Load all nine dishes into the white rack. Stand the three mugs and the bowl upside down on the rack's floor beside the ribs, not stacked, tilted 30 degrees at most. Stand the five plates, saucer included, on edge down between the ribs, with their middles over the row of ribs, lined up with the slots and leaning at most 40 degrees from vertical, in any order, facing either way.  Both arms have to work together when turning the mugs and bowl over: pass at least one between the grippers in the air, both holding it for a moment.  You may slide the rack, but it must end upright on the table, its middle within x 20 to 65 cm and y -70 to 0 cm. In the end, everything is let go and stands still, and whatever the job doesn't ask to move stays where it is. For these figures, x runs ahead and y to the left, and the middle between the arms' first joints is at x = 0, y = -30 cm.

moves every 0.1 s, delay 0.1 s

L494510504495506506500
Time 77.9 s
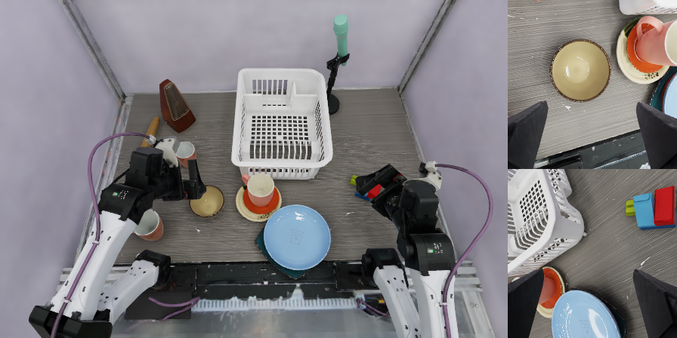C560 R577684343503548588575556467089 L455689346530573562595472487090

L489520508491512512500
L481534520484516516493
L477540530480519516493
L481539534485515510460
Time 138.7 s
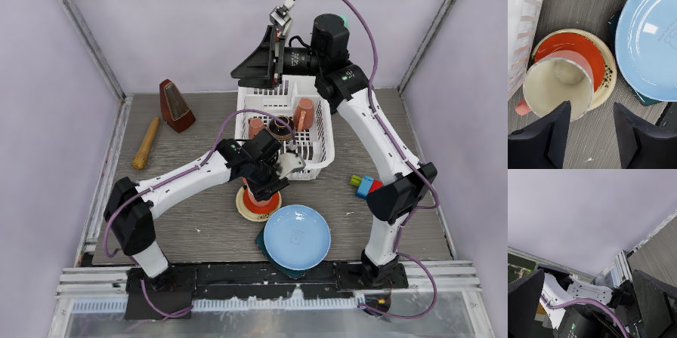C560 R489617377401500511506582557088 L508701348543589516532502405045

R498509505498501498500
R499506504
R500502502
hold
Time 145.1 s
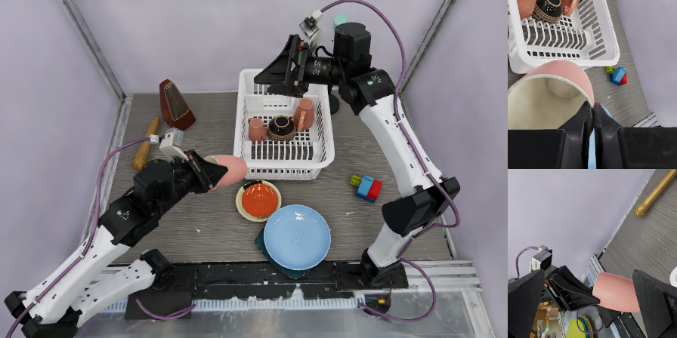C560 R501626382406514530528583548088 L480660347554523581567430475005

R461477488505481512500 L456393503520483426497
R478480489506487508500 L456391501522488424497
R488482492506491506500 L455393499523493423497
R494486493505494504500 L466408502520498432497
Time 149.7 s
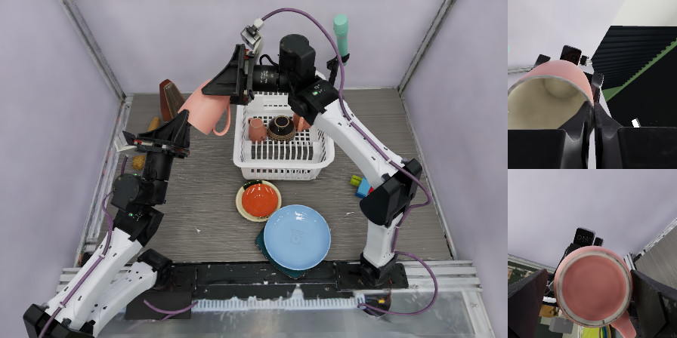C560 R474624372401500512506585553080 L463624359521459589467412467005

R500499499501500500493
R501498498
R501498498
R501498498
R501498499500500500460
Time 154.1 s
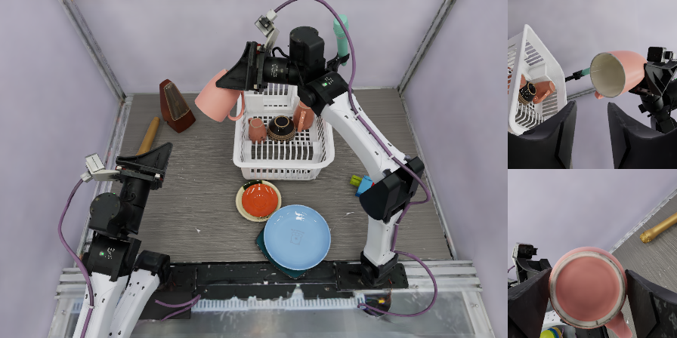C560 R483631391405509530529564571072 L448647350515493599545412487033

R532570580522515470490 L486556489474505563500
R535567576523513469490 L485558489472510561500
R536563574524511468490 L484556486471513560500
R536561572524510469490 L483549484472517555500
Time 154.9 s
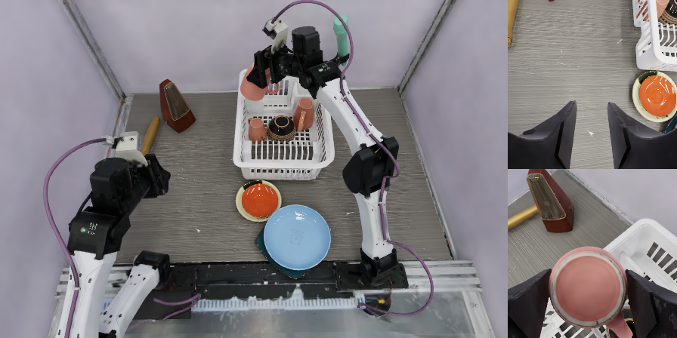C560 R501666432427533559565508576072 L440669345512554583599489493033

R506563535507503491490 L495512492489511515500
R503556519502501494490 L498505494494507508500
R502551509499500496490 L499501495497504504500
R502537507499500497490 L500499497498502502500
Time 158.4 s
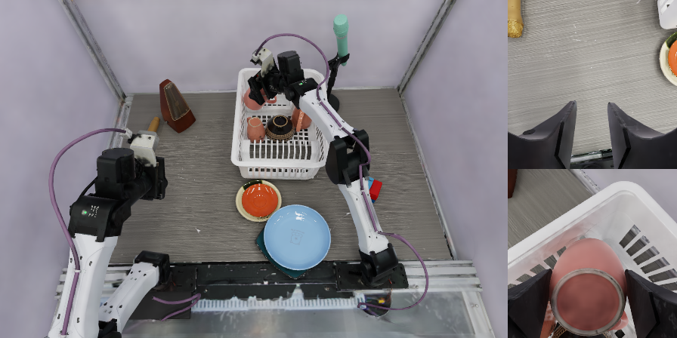C560 R499697447431542559562492578072 L438672344511564576599501484033

R496560482485499492490
R495558482485498492490
R495555482486498493514
R494553482486498494510
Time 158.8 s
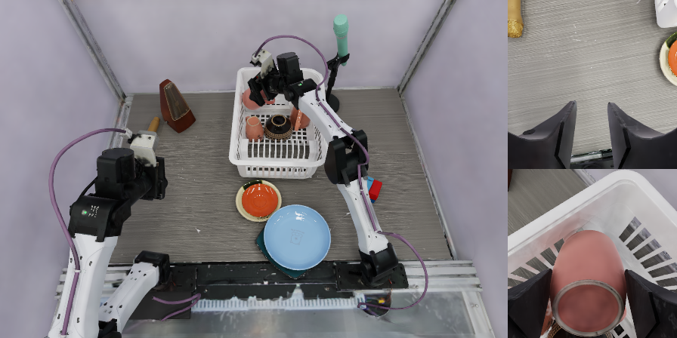C560 R500700447433544559563492578072 L438672344511564576599501484033

R494551482486498494509
R496546483487498494500
R501531486490499496500
R507521490491501497500
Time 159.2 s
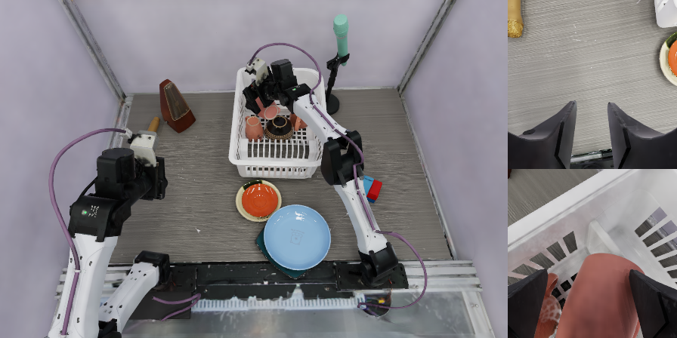C560 R496707445432548555560493579082 L438672344511564576599501484033

R507520490491501497500
R507520489491501497500
R507519489491501497500
R506518490492501497500
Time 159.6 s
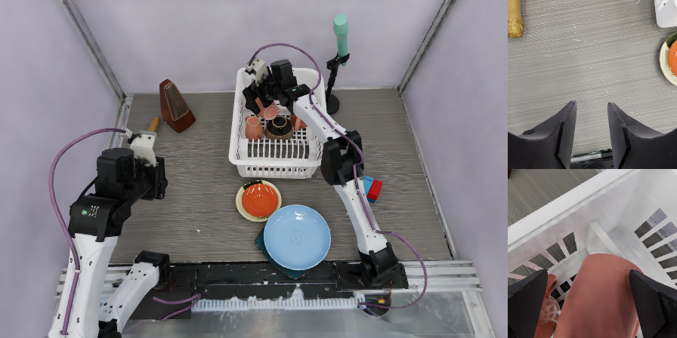C560 R496707445432548556560493579082 L438672344511564576599501484033

R506517490491501497500
R506517490491501497500
R506517490491501497500
R506517490491501497500
R505517490491501497500
R505517490491501497500
R505517490491501497500
R506517490491501497500
R505517490491501497500
R505517490491501497500
R505517490491501497500
R506510491493501498500
R507502491494501498500
R507495491495500498500
R507488492496500499500
R507479494498501500504
R507469497500502501500
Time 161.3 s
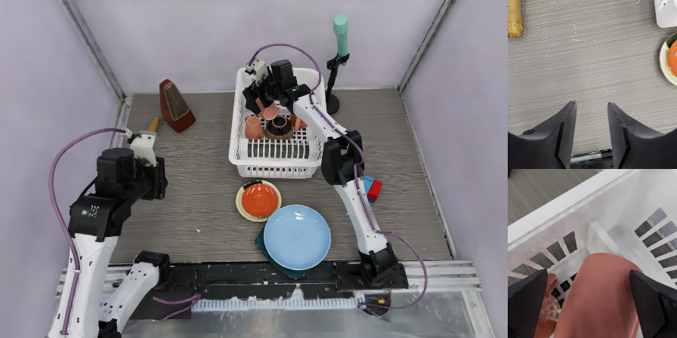C560 R497707445432548555560493580082 L438672344511564576599501484033

R509469497500506502506
R511468499500510504500
R517473493498517504500
R521478487495522505500
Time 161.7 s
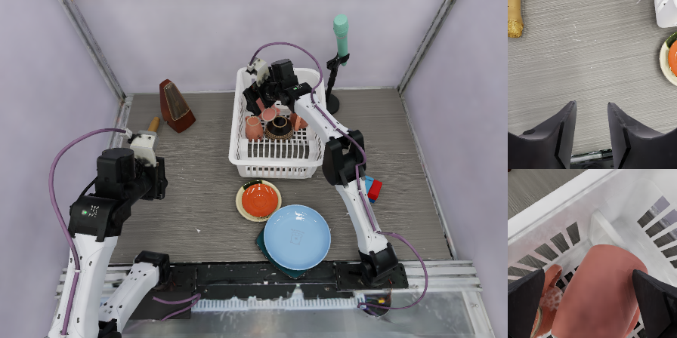C560 R499707442436552556564497577088 L438672344511564576599501484033

R525483482493526505500
R527488480491528505500
R524486483493528506500
R524486486496528503500
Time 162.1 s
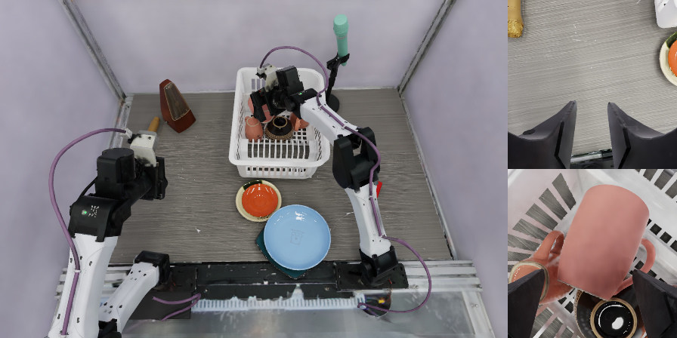C560 R507710433447561559579509561088 L438672344511564576599501484033

R519485490499522501500
R515485493501517499500
R509483500505510499500
R500468512511506502500
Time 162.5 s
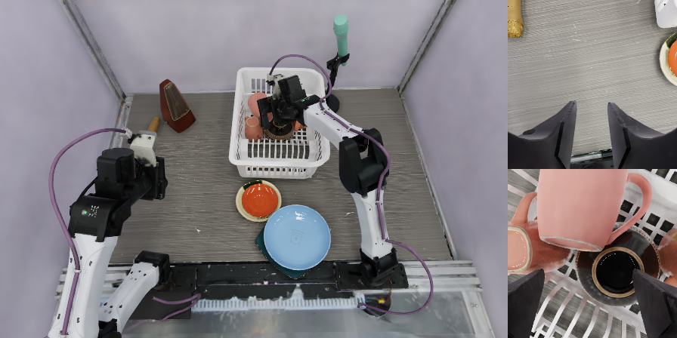C560 R514715425461570559589513543088 L438672344511564576599501484033

R498468514511504503500
R497468515511503504500
R497468515511502504500
R496468515511502504500
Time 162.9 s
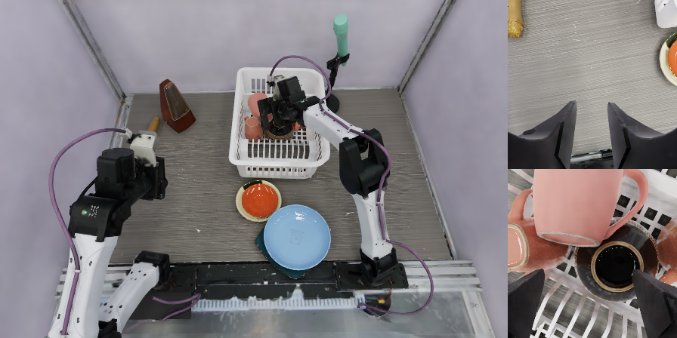C560 R515715424463571560590513541088 L438672344511564576599501484033

R496469515511502503500
R496469515511501503500
R495469514511500504500
R493470513511499504500
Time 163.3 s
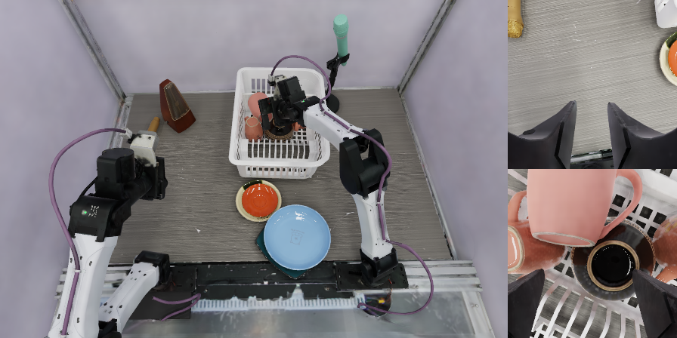C560 R516714424465571561592512539088 L438672344511564576599501484033

R493473513510499504500
R494480511508499503500
R495491508505499502500
R497497504
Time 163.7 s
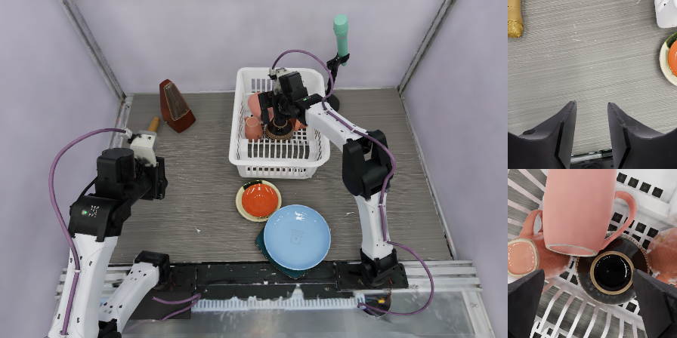C560 R515708427463565567591512539088 L438672344511564576599501484033

R498500502
R498501501
R499502500
R499503499
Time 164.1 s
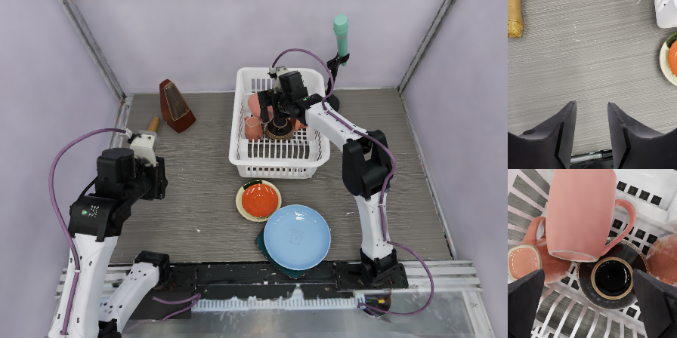C560 R514707428462563568591512540088 L438672344511564576599501484033

R499503499
R500503500
R500503500
R500503500
R500502500
R500502500
R500505503496505498500
R500509505493509497500
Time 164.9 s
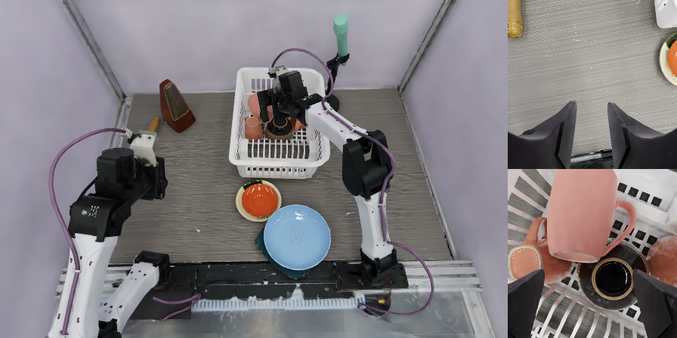C560 R514706428462563568591512540088 L438672344511564576599501484033

R494511511492512497500
R491519512490514497500
R489522513490512498500
R489521513491510498500
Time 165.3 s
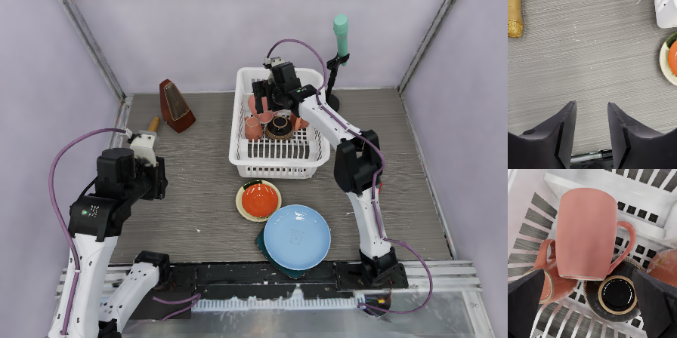C560 R508702435467562571594511533088 L438672344511564576599501484033

R495523513493508499500
R500524514494507499500
R503525513495506499500
R502523514497505500500
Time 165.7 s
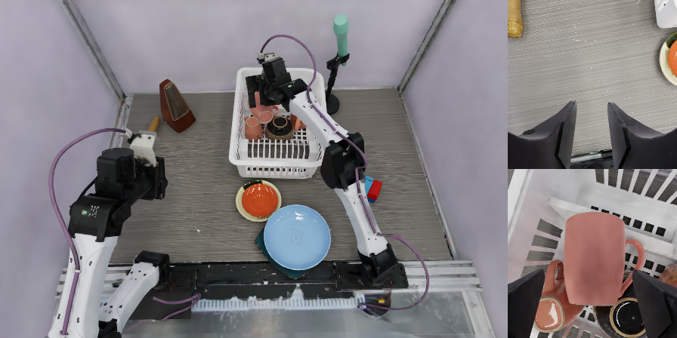C560 R504703441469562572594512531088 L438672344511564576599501484033

R503529508496505499500
R504533502494504498500
R505529500494504499500
R506524500495504499500
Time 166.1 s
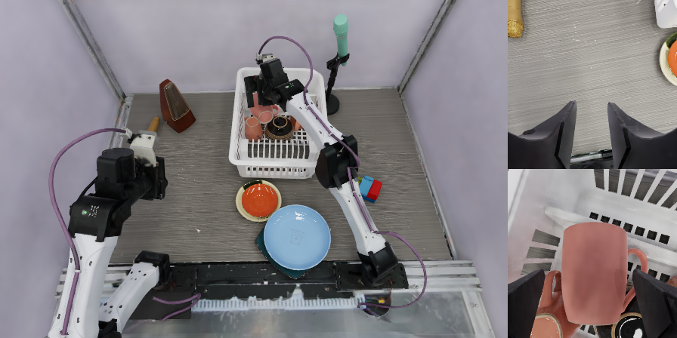C560 R504708443469563572595512530088 L438672344511564576599501484033

R506519500496504499500
R505517499496504500500
R506517499496504500500
R506517500496504500500
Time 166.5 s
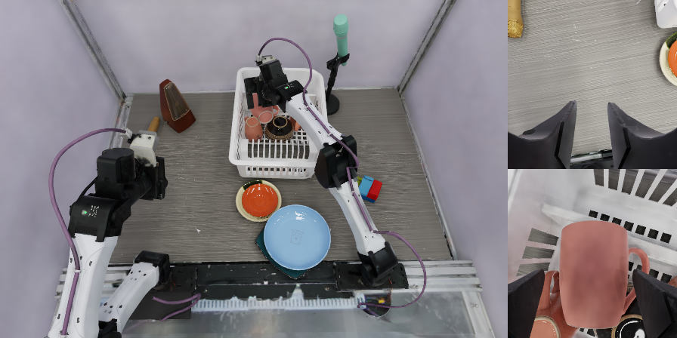C560 R504708443470563571595512530088 L438672344511564576599501484033

R505515499497503499500
R502509500
R502508500
R501503501
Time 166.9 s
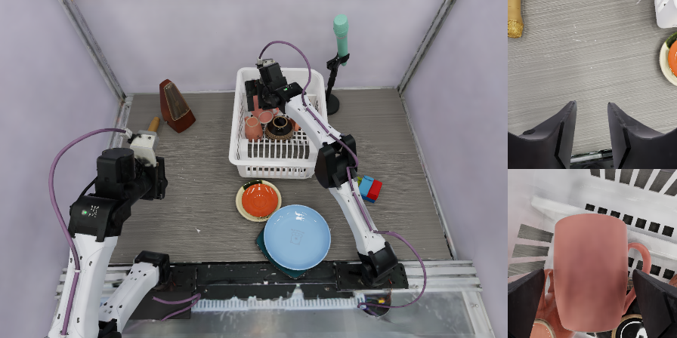C560 R505712442472565570596512527088 L438672344511564576599501484033

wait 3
R498501502501500501500
R496503503502500502500
R496508501
R496513498
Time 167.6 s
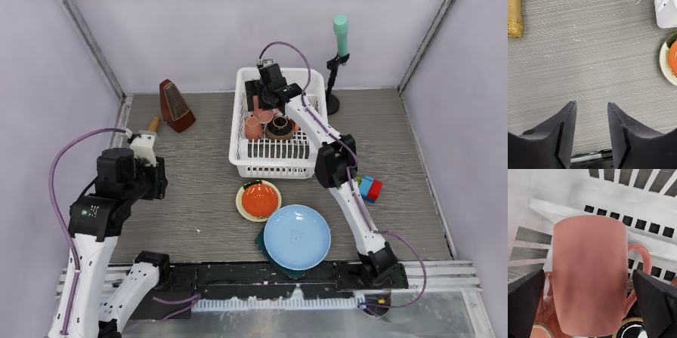C560 R504714443472565571596513527088 L438672344511564576599501484033

R498508495500500500500
R498496496
R501491494
R502490492
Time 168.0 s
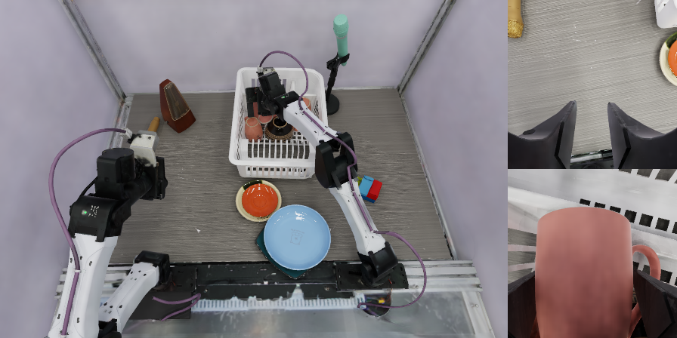C560 R504721443472564572596514525088 L438672344511564576599501484033

R501490492498498498495
R501490492498498498495
R501490492498498498500
R501490492498498498500
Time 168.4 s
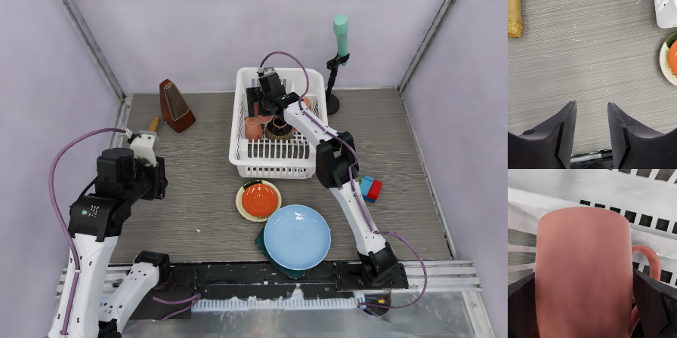C560 R504721443472564572596514524084 L438672344511564576599501484033

R501490492498498498500
R501491493499498498500
R501491494499498498492
R500493496500498499493
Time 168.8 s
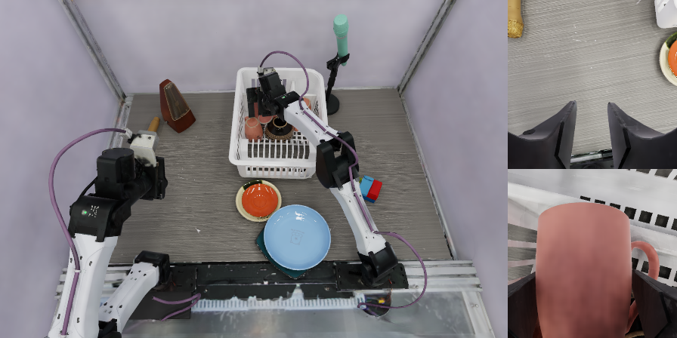C560 R504720442473566570596513525083 L438672344511564576599501484033

R500495499501499499494
R501496501
R501496501
R501496502
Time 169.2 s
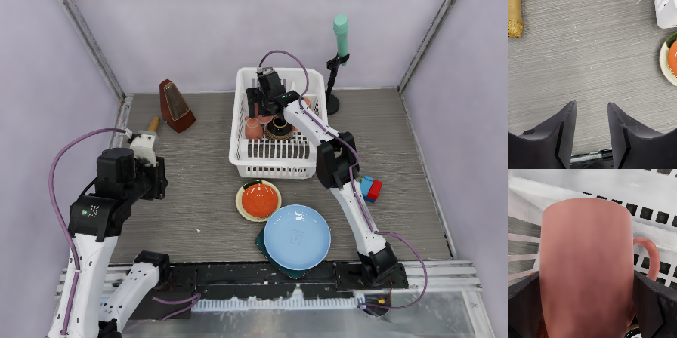C560 R504720441473566570596512526079 L438672344511564576599501484033

R501497502501500500460
R500497502501500501460
R500497502501500501460
R500497502
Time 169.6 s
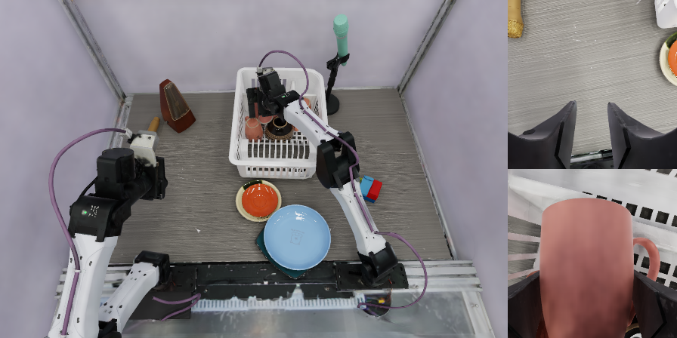C560 R504719441473566570596512526079 L438672344511564576599501484033

R500497502
R500497501
R499497501
R499498501
R498498501
R499498502
R498498502
R498499502
R498498501
R498498502
R499499502
R498498502
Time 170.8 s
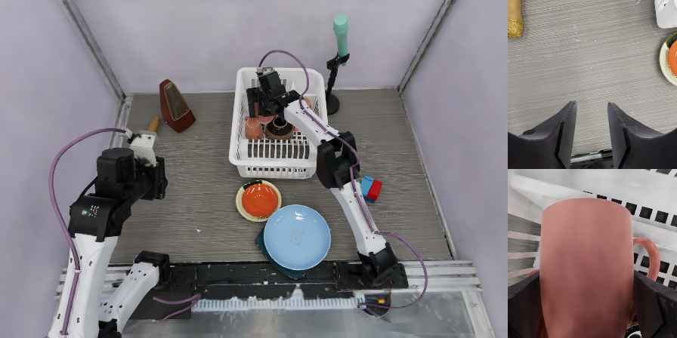C560 R504719441473566569596512526079 L438672344511564576599501484033

R498499502
R499499502
R499499502
R499499502
R501491497500500500490
R503484493499500499490
R504475490
R505466488
R507456484498501499490
R509450482498501499490
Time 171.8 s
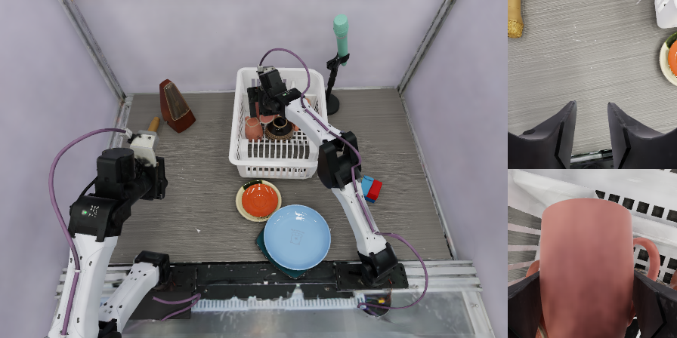C560 R506716438474569567596511526079 L438672344511564576599501484033

R519438484504501490490
R529431486509502481490
R539429486508518489490
R545432484506534500490
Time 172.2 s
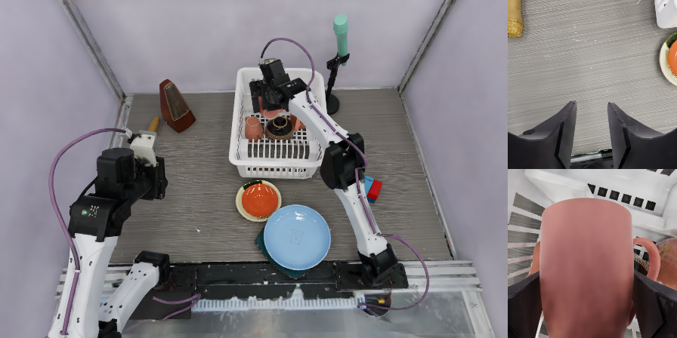C560 R510703434479570568597504525079 L438672344511564576599501484033

R545444486502548518490
R543454490500556532490
R552462492502547523490
R567467493502536509490
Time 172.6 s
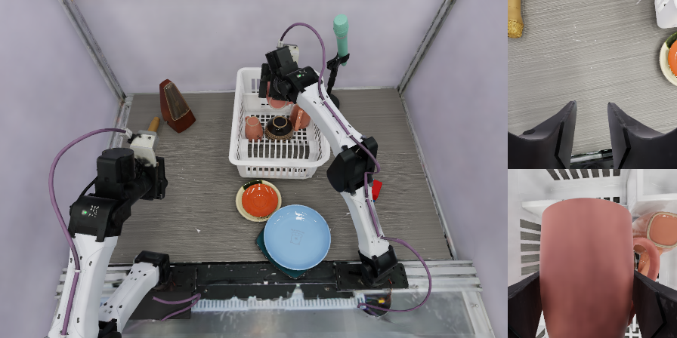C560 R520684430496566575597522486079 L438672344511564576599501484033

R577473495499532512490
R578475496498532521490
R585480496496537532490
R588484496495540540490
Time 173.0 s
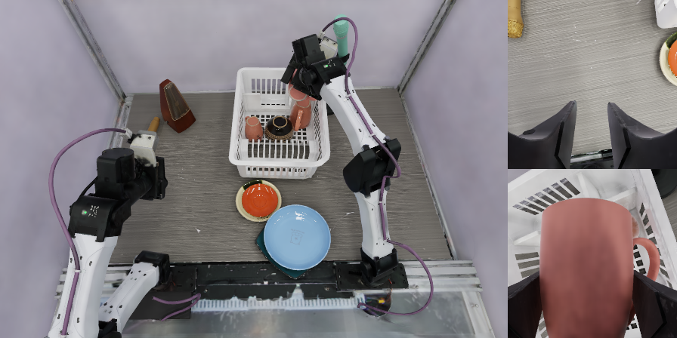C560 R543675429509567574583536458079 L438672344511564576599501484033

R587502489491538535490
R583519483486534529490
R560542476479528531490
R539556473474525536490
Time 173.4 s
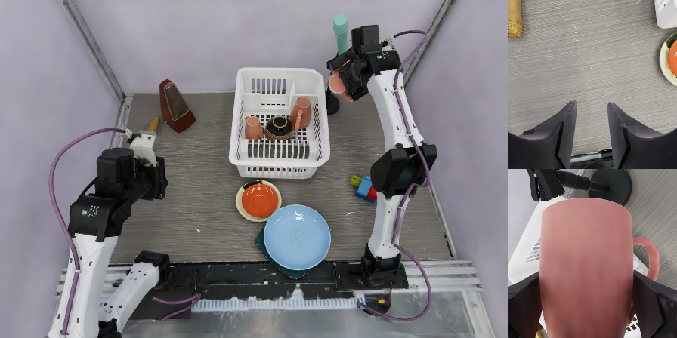C560 R573674427514575565548552429079 L438672344511564576599501484033

R522564471471523544490
R515562471469524548490
R512560474469525551490
R511562475467526552490
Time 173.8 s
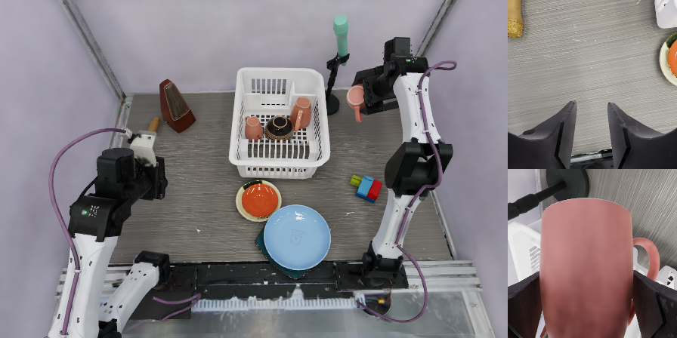C560 R583685420498588548515548414079 L438672344511564576599501484033

R510567476466526552490
R509565477467525551490
R507564481473520540490
R505564484479515530490
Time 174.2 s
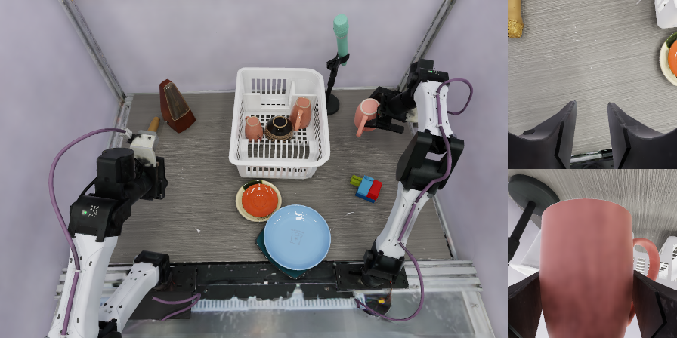C560 R591701415472591531476525406079 L438672344511564576599501484033

R495556485483509521490
R489547487487505516490
R487533491489503513490
R487523492491502512490
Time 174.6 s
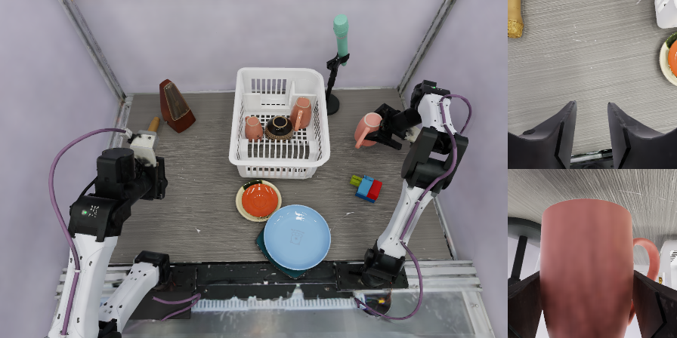C560 R595714412462589525465511407079 L438672344511564576599501484033

R488517493491502511490
R488516492491501511490
R488517490490501511490
R488517489490501511490
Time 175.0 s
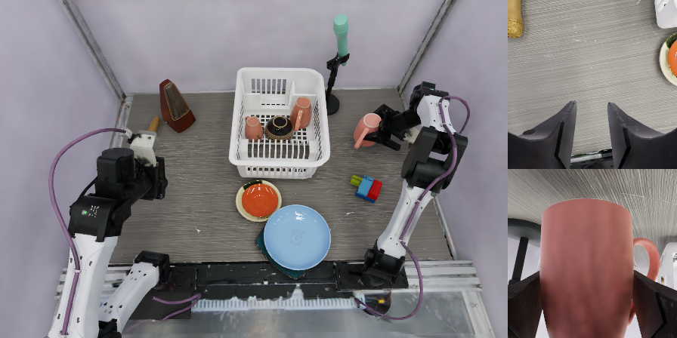C560 R594715413461589526464511407079 L438672344511564576599501484033

R489516490490501510490
R491510491492501507490
R493503492495501505490
R496497495
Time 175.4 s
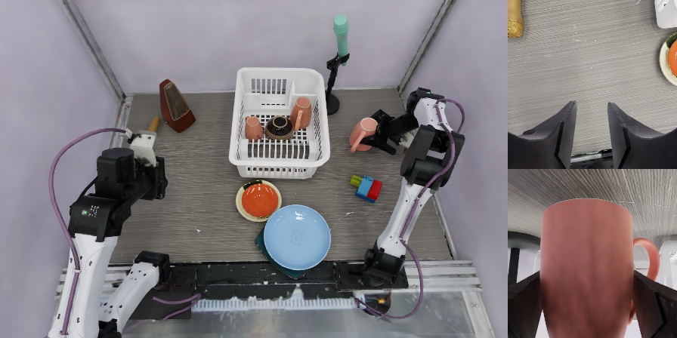C560 R592719411455587519463501407079 L438672344511564576599501484033

R499497497
R500497499
R501497500
R500497500
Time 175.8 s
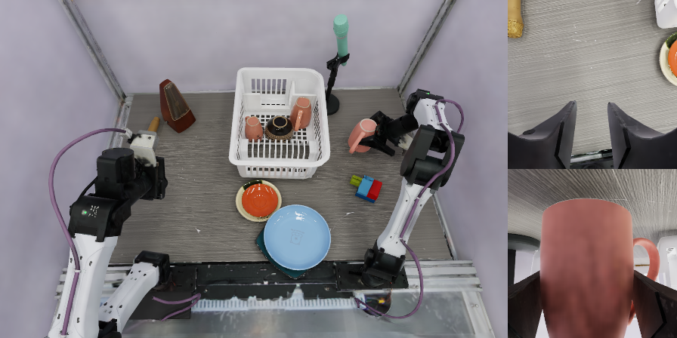C560 R591719410453586518462499407079 L438672344511564576599501484033

R501497500
R501497500
R501496501
R501496501
R501496501
R501496501
R500504503502500498490
R500511504503500497490
R500514503503500497490
R500514503503500497490
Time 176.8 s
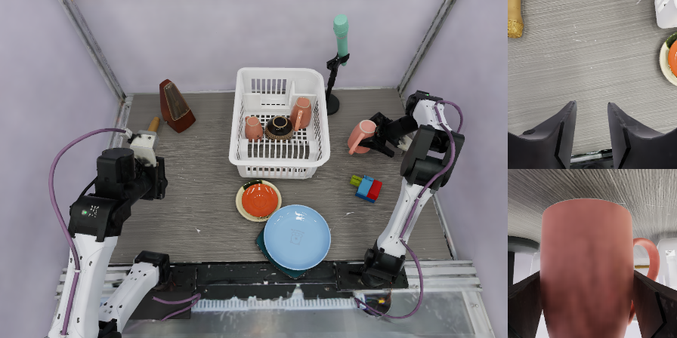C560 R591722409453586518462499407079 L438672344511564576599501484033

R501511504502500497490
R501509503
R501506504
R501505503
